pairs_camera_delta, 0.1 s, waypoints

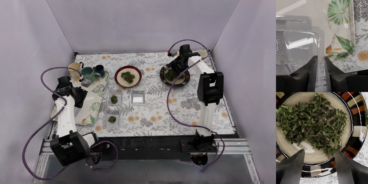R 285 -147 1087, -18 7 98, 77 -61 18, 50. L -338 68 896, 3 9 100, 93 37 -6, 11. Camera 944, -2 -51 -86

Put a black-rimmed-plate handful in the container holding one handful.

R: position x=-1 y=+0 z=-2 rotation rx=-0.1 ry=-1.0 rz=-0.5 grip=-1 | L: position x=+0 y=+1 z=+0 rotation rx=+0.2 ry=+0.1 rz=+0.6 grip=-7
